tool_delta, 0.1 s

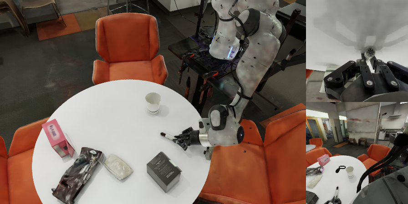R 128 957 571, -68 65 32, -43 0 -90, 18. Camera 972, 1 76 65, 100 -1 0

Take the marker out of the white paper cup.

R500500500500500500526
